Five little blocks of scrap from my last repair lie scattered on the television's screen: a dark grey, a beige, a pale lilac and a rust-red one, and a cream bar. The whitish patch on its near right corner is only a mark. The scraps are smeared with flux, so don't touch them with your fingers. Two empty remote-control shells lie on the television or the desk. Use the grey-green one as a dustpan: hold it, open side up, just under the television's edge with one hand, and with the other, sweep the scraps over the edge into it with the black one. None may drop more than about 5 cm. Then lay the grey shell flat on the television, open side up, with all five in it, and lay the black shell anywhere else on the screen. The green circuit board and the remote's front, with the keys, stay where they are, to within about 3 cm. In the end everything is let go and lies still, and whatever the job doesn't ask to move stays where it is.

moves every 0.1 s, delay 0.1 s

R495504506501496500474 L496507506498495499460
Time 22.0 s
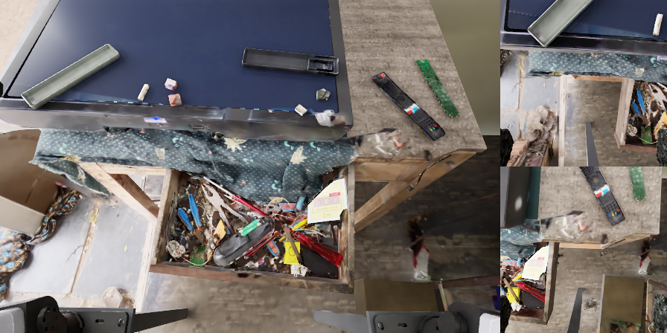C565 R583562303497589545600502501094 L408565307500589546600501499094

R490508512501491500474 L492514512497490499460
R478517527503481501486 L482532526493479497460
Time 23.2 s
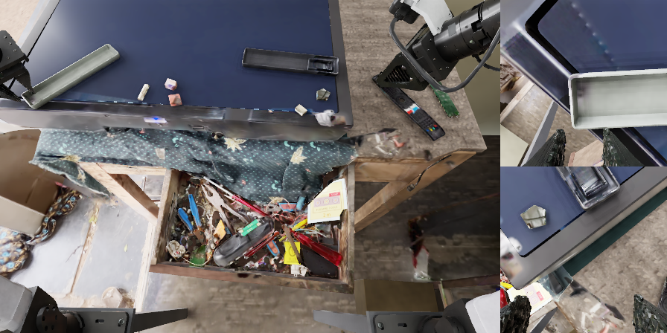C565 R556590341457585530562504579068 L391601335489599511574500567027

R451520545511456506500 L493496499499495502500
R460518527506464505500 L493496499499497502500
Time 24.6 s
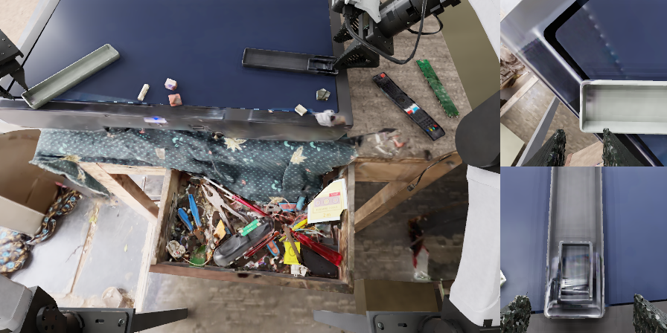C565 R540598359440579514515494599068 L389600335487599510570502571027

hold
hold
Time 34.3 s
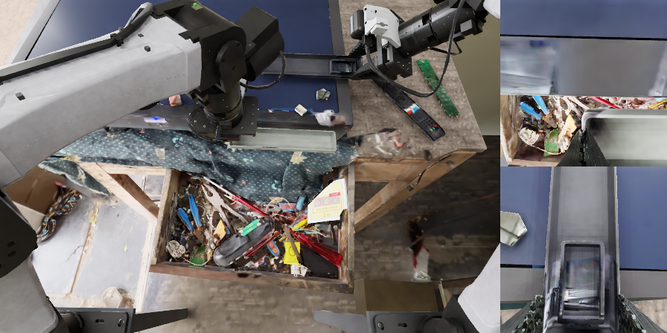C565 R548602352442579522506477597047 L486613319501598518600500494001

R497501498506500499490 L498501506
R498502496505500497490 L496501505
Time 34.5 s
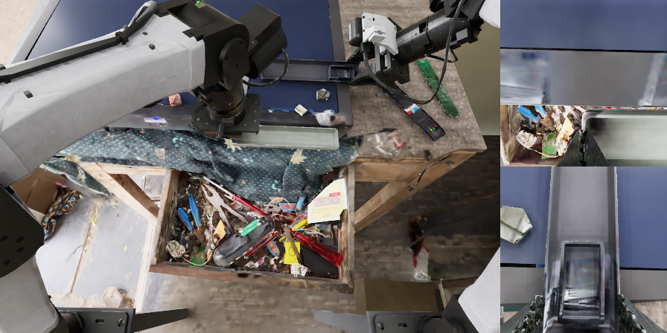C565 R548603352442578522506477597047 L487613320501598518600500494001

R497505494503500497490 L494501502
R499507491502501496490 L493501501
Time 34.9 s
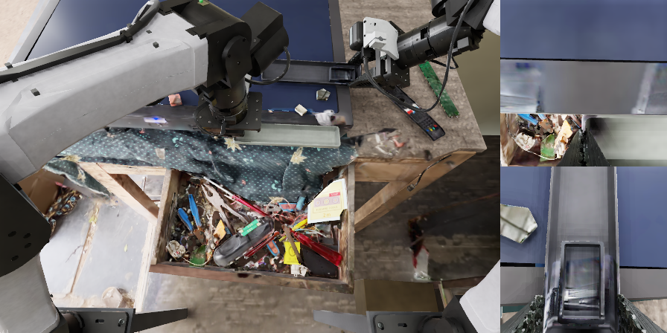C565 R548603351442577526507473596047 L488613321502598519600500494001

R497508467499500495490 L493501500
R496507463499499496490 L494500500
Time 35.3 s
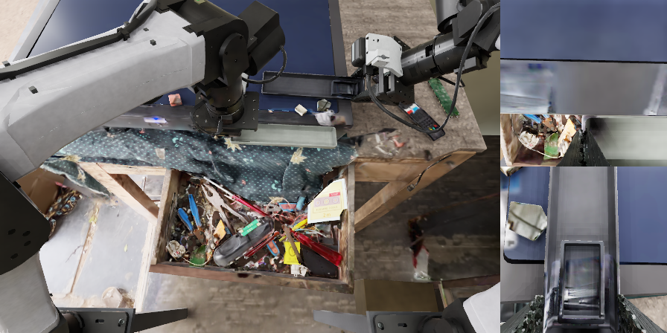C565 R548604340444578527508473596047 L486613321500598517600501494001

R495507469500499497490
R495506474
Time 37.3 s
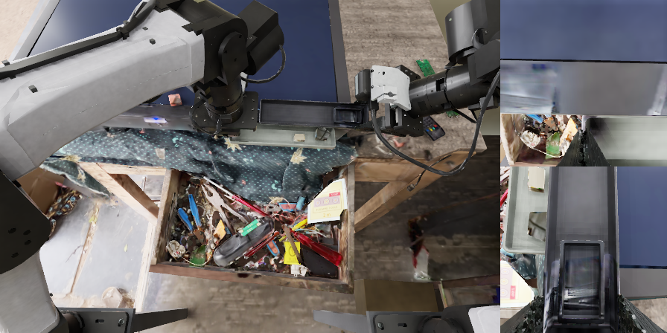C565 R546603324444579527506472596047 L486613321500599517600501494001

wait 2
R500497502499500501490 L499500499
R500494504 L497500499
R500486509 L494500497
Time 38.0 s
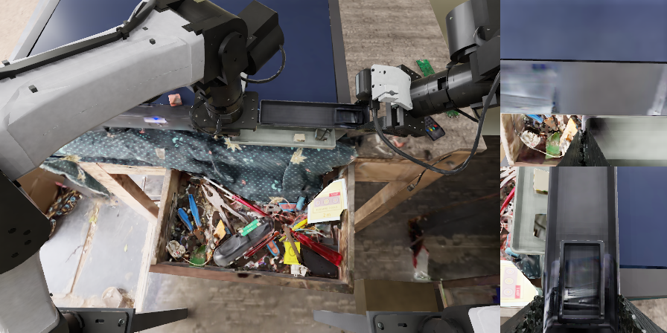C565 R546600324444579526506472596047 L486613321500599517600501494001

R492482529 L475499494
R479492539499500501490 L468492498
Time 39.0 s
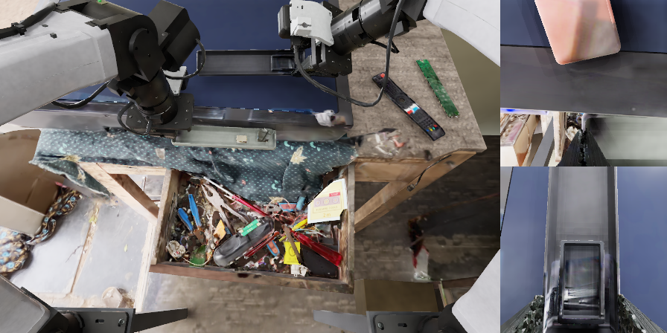C565 R518592347443577527500467594047 L458615322496599514600505497001

R440508539507508500490 L464493499503504496500
R445511534506508500490 L464493499503504497500
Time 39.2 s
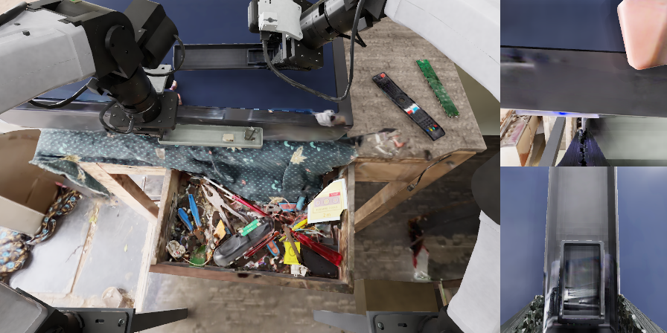C565 R504592352443577529499464593047 L450615322497599514600504497001

R448513530506508501490 L464493499503504497500
R461513525505508501490 L466494499503504497500
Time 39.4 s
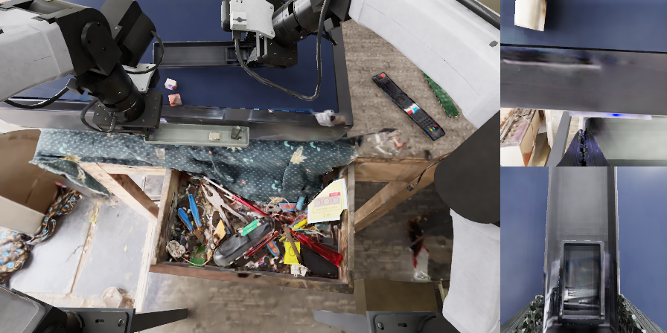C565 R494593354444576531499462592047 L444615323497599513600504497001

R472512523504507501490 L468493499504504497500
R485508524504507501490 L476493499504504497500
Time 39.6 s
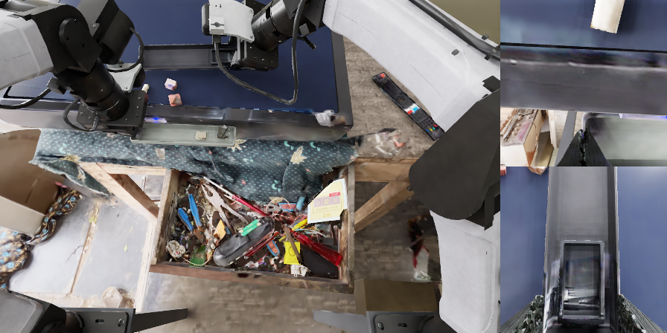C565 R488595354444577532499461592047 L437615323497599513600504497001

R494505523504507501490 L484493498504504497500
R499507520503506501490 L494493498504504497500
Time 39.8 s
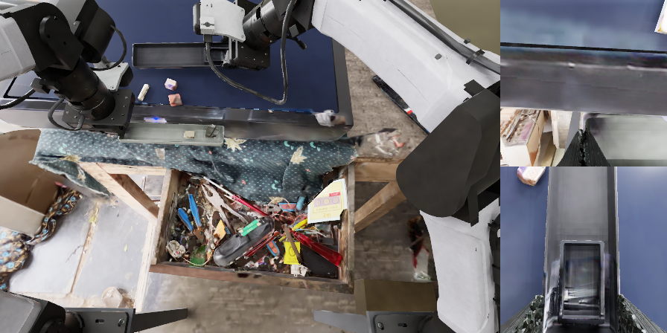C565 R485595356444576533500460592047 L432615323497599513600504497002

R499508518503505501490 L500493497504504497500
R498508517503505501490 L503493496504503497500
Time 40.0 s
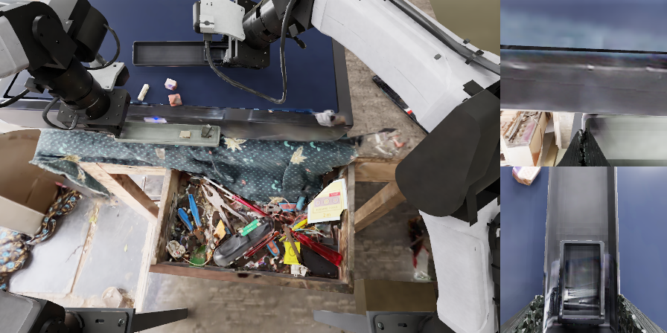C565 R485594356445576534501460592047 L431615324497599513600504495002

R498508517503505501490 L503494496504502496500
R498507516503504501490 L503494496504501496500
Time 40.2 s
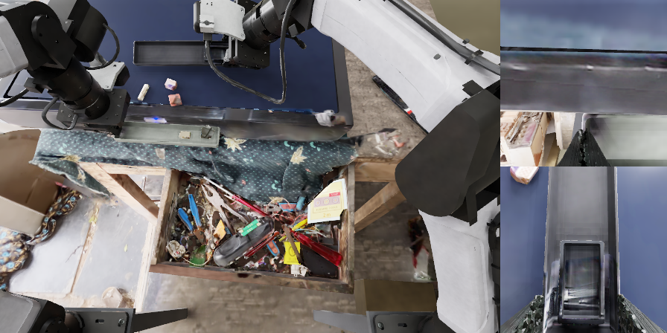C565 R485595356445576535502460592047 L431614324497599513600504494002

R498505513502503501490 L503494496503501497500
R499499509 L503494498503501497500
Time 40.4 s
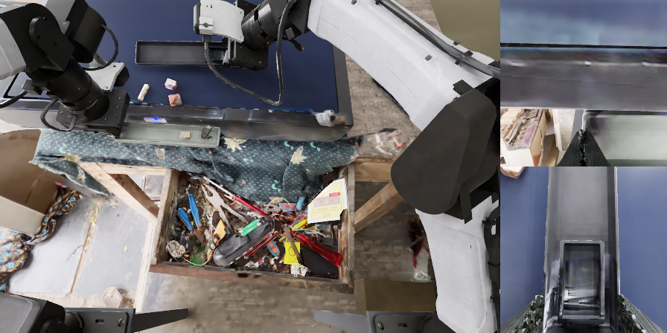C565 R485597358446576536504460591047 L431614323498599514600502494002

R499493505 L502497499
R499493502
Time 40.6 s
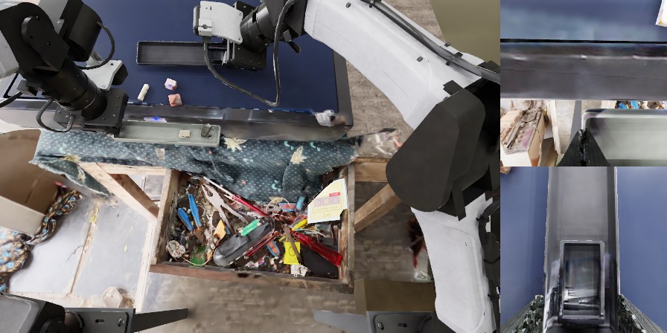C565 R485598359446576537505459591047 L432613323500599516600501494001

R500495500 L500502499
R501497499
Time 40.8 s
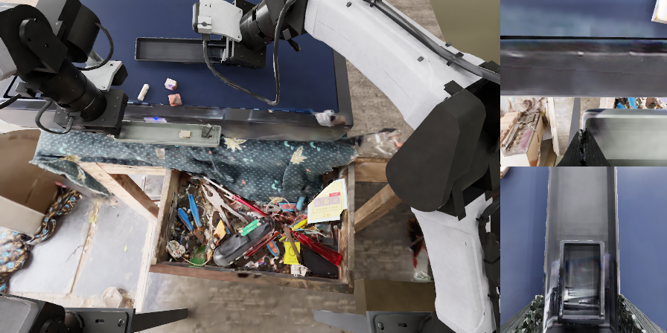C565 R485597360446575538505458591047 L432613323501599517600500493001

R501497499
R500498499
R500497499
R500498498
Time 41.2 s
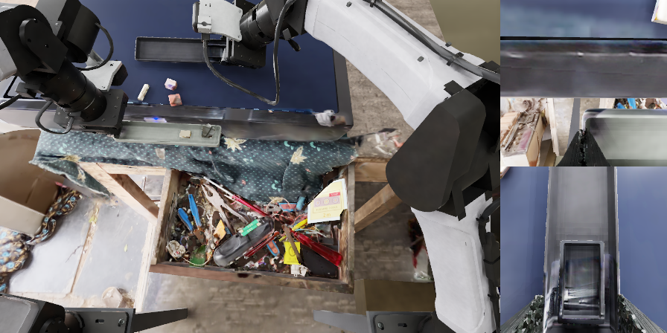C565 R484597360446575538505458591047 L432613323501599517600500493001

R501499498
R501500498
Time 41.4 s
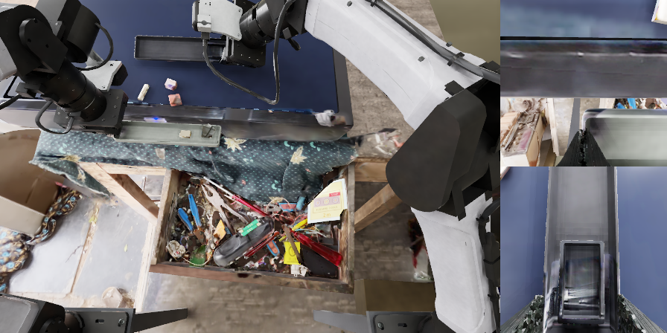C565 R484597360446575538506458591047 L432613323501599517600500493001

R501500498
R500500498
R500500498
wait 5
R501502498 L499500501
R501505497498499500490
R501510494496499500490 L497500503
R501515492494499500490 L496500505
R500519490493499499490 L496500507
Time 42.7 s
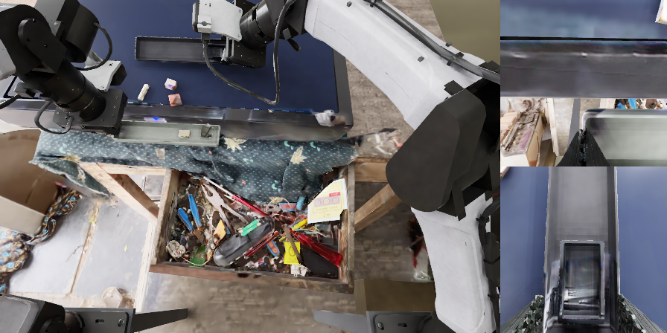C565 R485598360446575537505459591047 L431613323501599517600500494001

R499518489493500499490 L496500508
R498516488493500499490 L498500509
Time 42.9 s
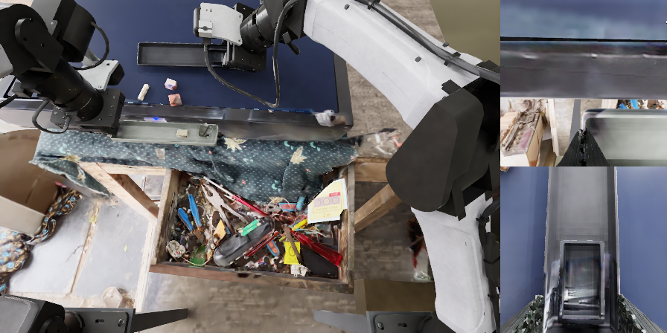C565 R485599359446576536505460591047 L431613323501599517600500494001

R499517487492501498490 L499500509
R499514483492501497490 L500500508
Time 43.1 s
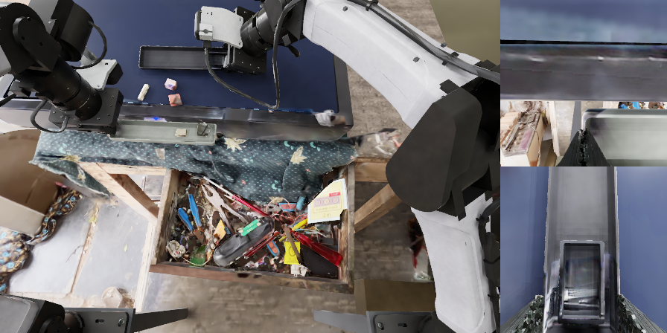C565 R485601359447577535505462592047 L430613324501599517600500494001

R498514477492501497490 L501500506
R497514467492501497490 L501500506
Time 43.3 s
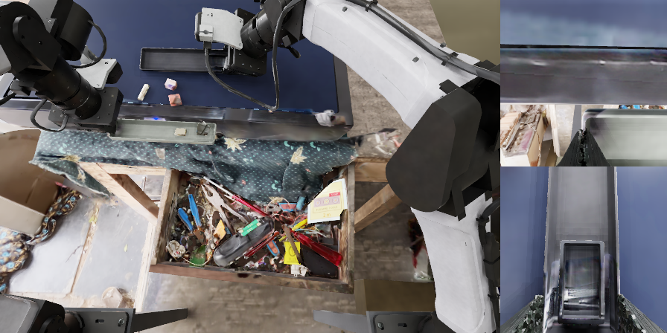C565 R485602358447578534506464593047 L430613324501599517600500494001

R497513457493500496490 L501500506
R496511450493499496490 L501500506
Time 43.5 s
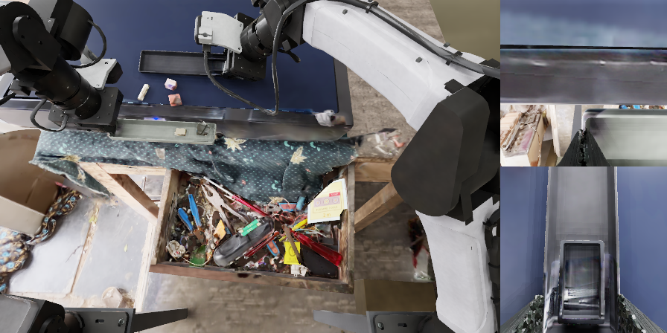C565 R485602356447578533508466594047 L430613324501599517600500494001

R496508450495499496490 L501500505
R498507457496499497490 L503500505
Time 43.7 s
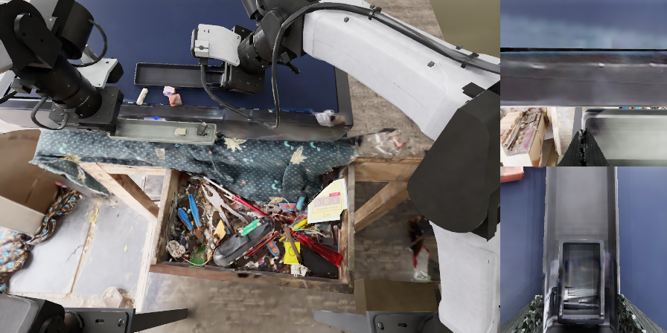C565 R484603347448580529506470595047 L430613324501599516600501493001

R500506462497500498490 L504499505
R501505470 L508499504
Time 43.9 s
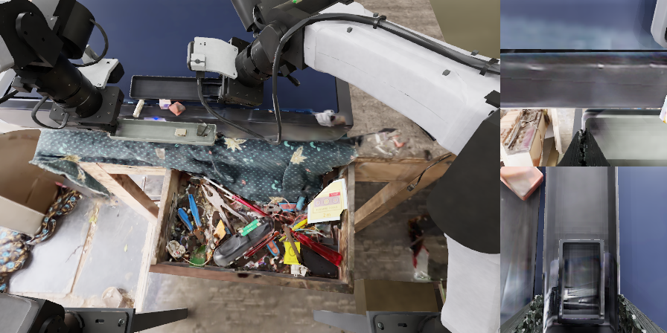C565 R483604340448581527505471596047 L430613324501599515600501492001

R502504473 L511499504
R502503476499501500490 L511499504
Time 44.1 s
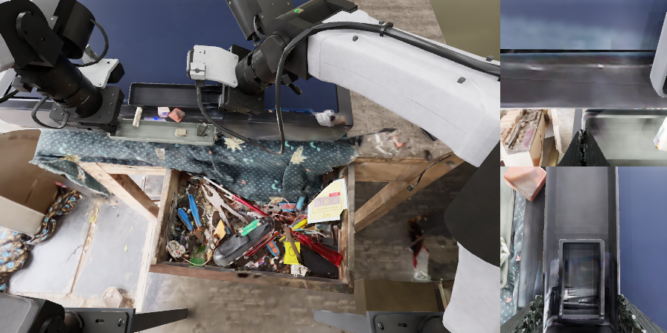C565 R484604336448581527505472596047 L430613324501599515600501493001

R502501478500500501490 L511499504
R502500483500500502490 L509499504
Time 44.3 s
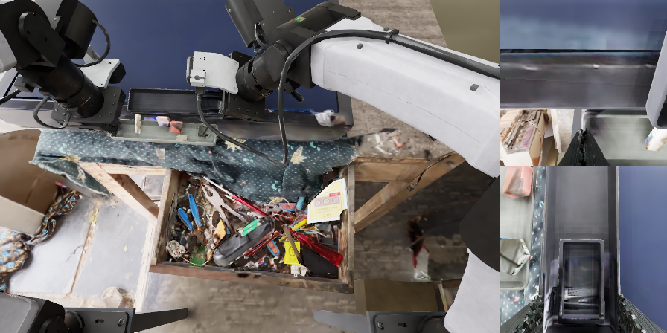C565 R484604333448581526505472596047 L430613324501599515600500493001

R501499487 L507498505
R499497493 L506498505
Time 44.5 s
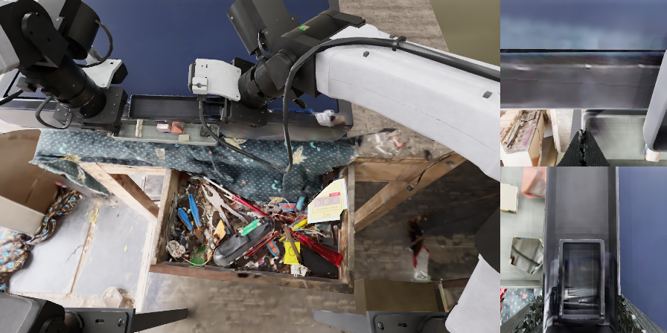C565 R485604330448582526505473596047 L431613324501599514600500493001

R498496495 L505498505
R498496496 L505498505
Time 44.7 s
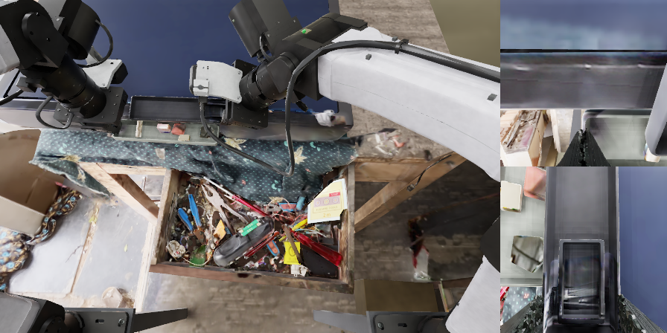C565 R485605329448582526505473596047 L431613324501599514600500493001

R498496496 L505498505
R498496496 L503498505
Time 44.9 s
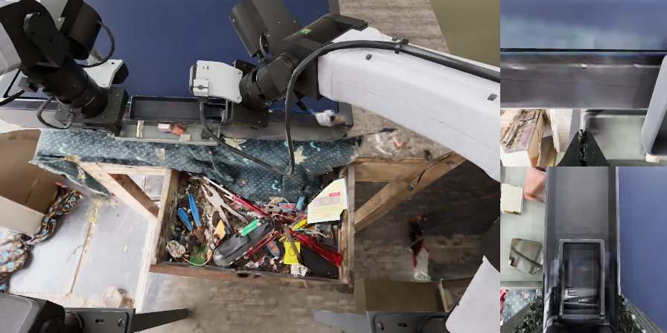C565 R485605329448582526505473596047 L432613324501599514600500493001

R498496496 L501498505
R498496497 L500498505
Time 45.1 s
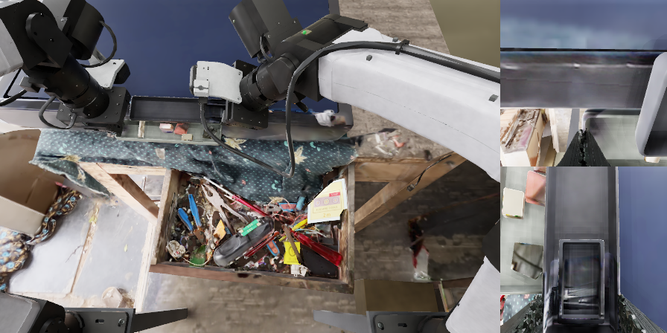C565 R485605329448581526505473596047 L432613324501599514600500493001

R498495499 L500498505
R498495501 L500498505
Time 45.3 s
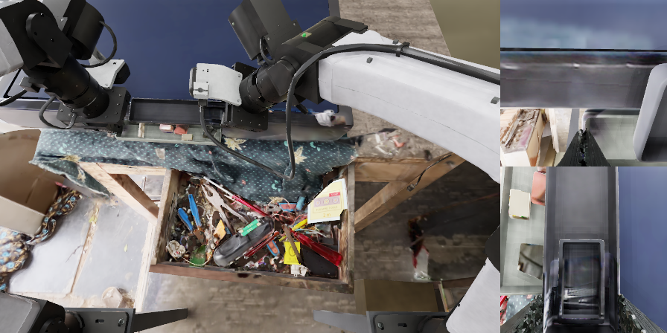C565 R485605328448582525505473596047 L433613324501599514600500493001

R499496501 L500498505
R499497501 L500498505
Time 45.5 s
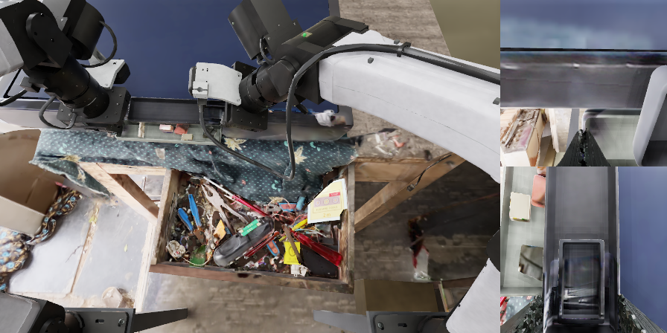C565 R485604328448581526505473596047 L433613324501599514600500493001

L500499505
L500499504
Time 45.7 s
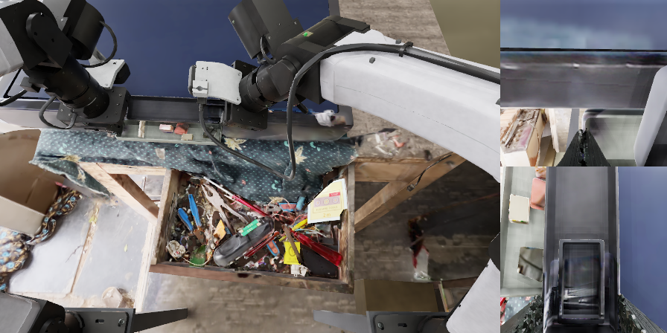C565 R485604328447581526505472596047 L433613324501599514600500493001

L500498504
L501499504
L501499504
L501499504
L501499504
L501499504
R501498502 L500499503
R502496503 L500499502
R505491506 L500498499
R509486510 L500498497
R516484516498500500490 L500495495
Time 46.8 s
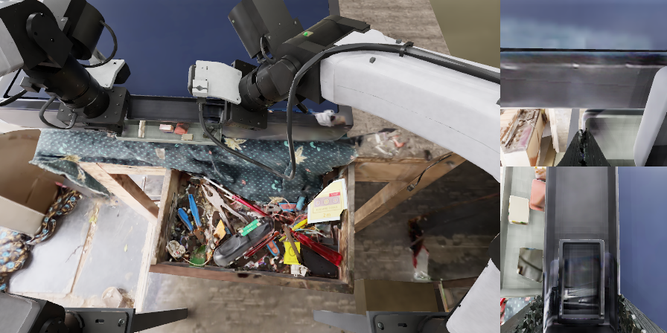C565 R484603328447580527506472596047 L433613324501599514600500493001

R524487519495500499490 L500492493
R534496524491499498490 L500484493
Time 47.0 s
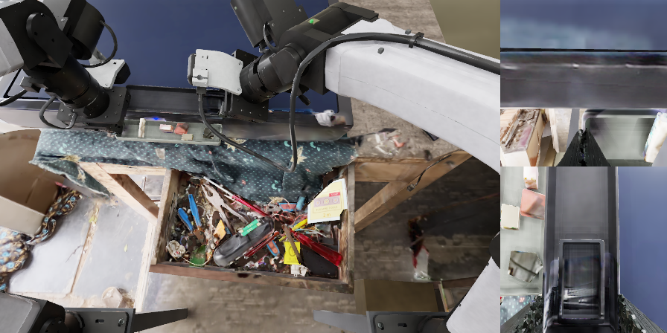C565 R485600330446579528506470595047 L433613324501599514600500493001

R539508525487498497490 L500476493
R541520526484497497490 L500471497
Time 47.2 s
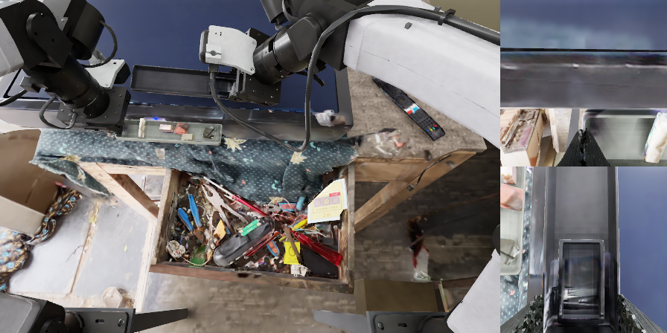C565 R491592337445578530509470595047 L433613324501599514600500493001

R542532523481496496490 L500467502
R542535519479495496490 L499472512
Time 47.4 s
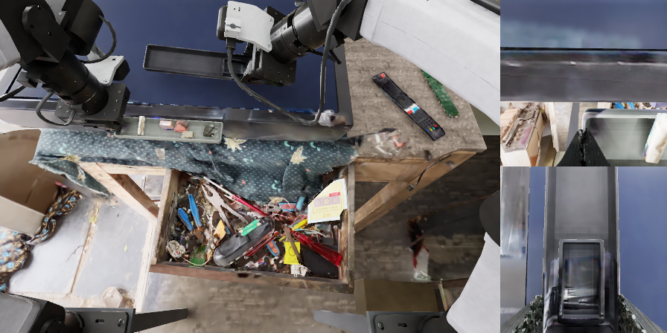C565 R497591344445578529511472595047 L433610324501599515600500493002

R541531517479494497490 L499482519
R536528511480494498490 L497501513492501502500
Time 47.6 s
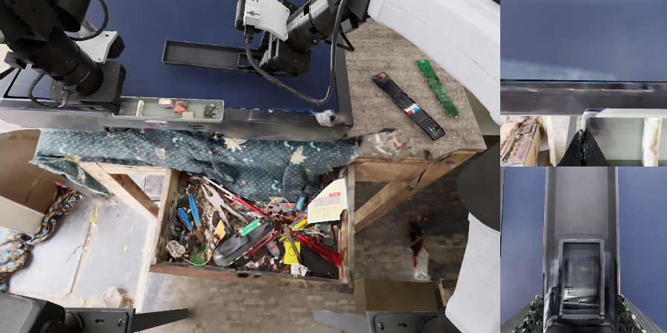C565 R503593350445580525511477597047 L435601333503596526600498494001

R532529505481494498490 L495519503484501504500
R522534493482495497490 L494523496482502504500
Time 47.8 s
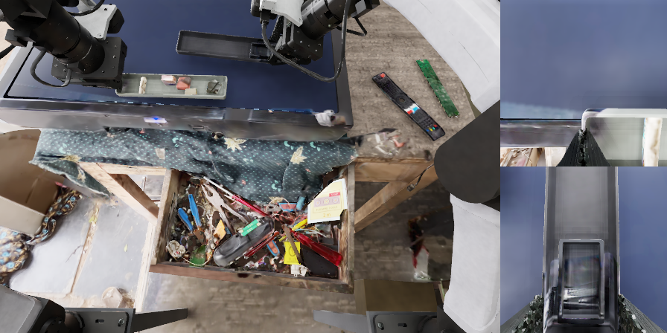C565 R508592355445580523511479597047 L436598339504595531600498494001

R514537487483495497490 L492520490482502504500
R508537483484496497490 L491520481482502504500
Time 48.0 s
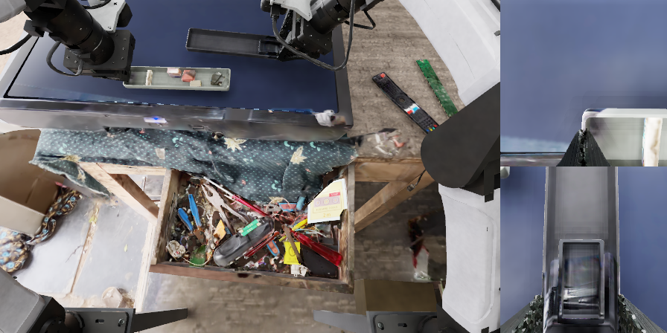C565 R513594357445581520510483598047 L437601347504595531600498494001

R504535487487496498490 L489523475482502504500
R503533489489497498490 L488526468481502504500
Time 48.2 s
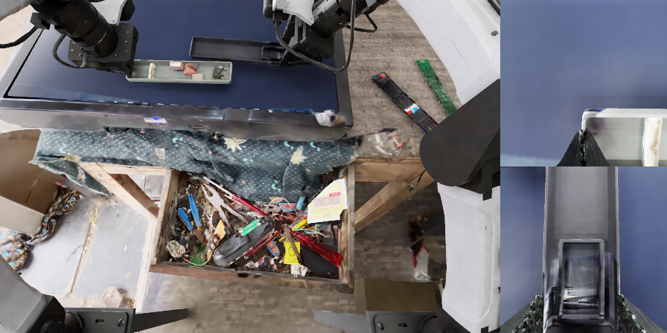C565 R513595356446583517509486599047 L438601350504595532600498494001

R503533490489497499490 L488526467482502504500
R503533491489498499490 L488523467482502503500
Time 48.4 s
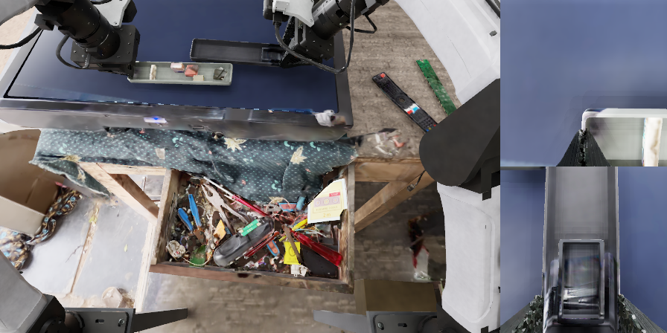C565 R513596356447583516508487599047 L438602350504595531600498494001

R503528493491498499490 L488522467483501503500
R502527493492498500490 L488522467483501503500
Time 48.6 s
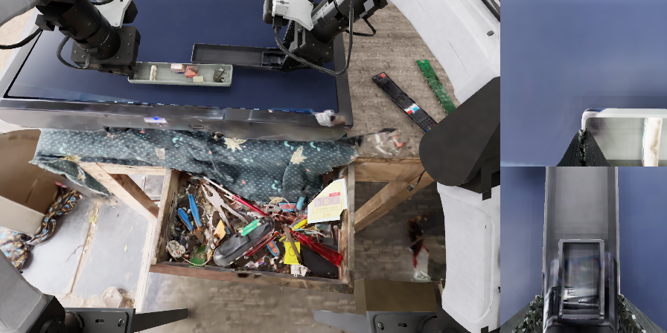C565 R514598355447583515508488599047 L438602350504595531600498493001

R503526493492498500490 L488521467483501504500
R502523493492498500490 L488521467483501504500
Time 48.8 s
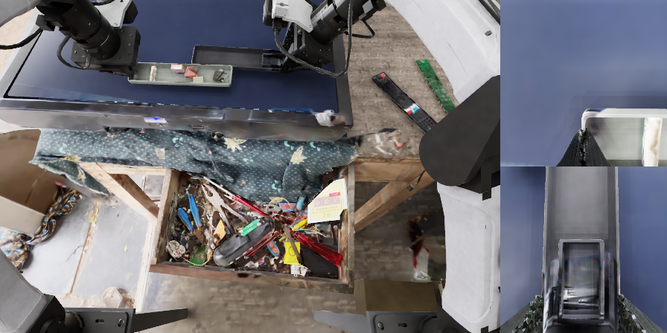C565 R514599355447584514508489599047 L438603350504595530600498493001

R502516494493498500490 L488521467483500503500
R501515493494498500490 L489521467483500503500
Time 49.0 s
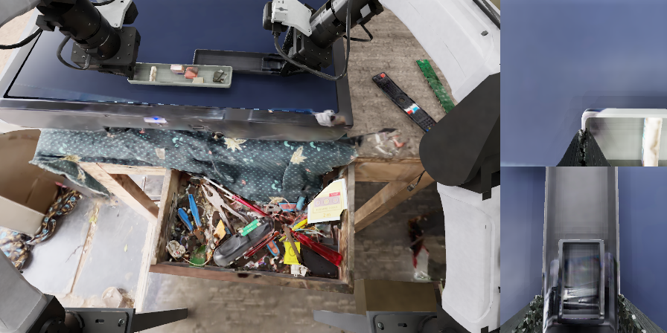C565 R514601355447584513508490599047 L437603350504595530600499493001

R501514494494498500490 L490519469484501503500
R502512495495499499490 L494514472487501503500
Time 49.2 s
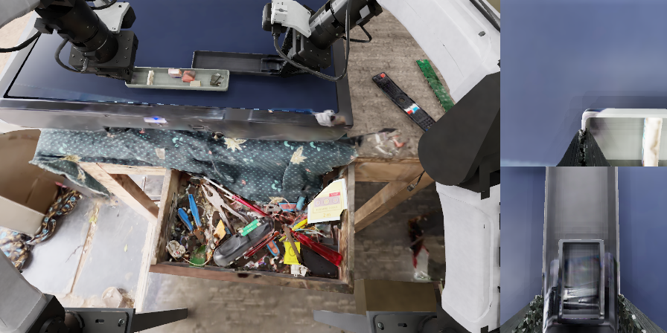C565 R513601355446584512507490599047 L435605349503596526600499494001

R502510496496500499490 L498508477490502502500
R502505499 L499503483493502501500
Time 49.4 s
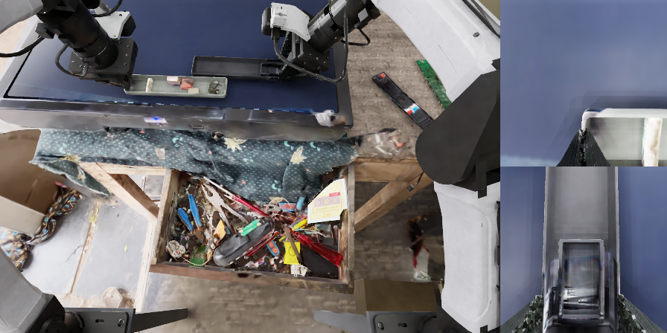C565 R513603354446584509506493600047 L435607347502597523600499494001

R502499500 L500500488495501501500
R502498501 L501498493
